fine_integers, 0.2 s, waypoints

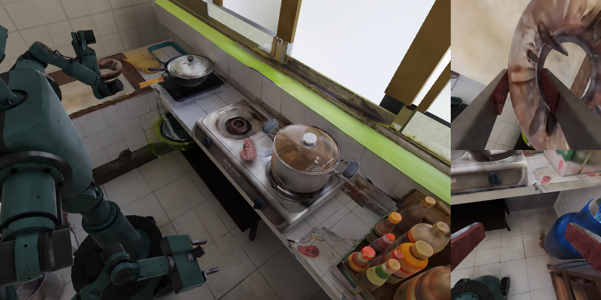R 329 -425 145, 79 -1 -61, -3 -100 -3, 86. L 136 836 175, -8 40 -91, 80 57 19, 30. Camera 252 -697 963, 30 59 -75, 89 -46 -1
32900,-42478,14484,-28130,571,-13740,8600,13605,83628,17499,-12600,-25540,-4882,3020

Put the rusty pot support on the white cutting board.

32900,-42478,14484,-28122,598,-13736,8600,10484,86047,12869,-11662,-25959,-4853,0
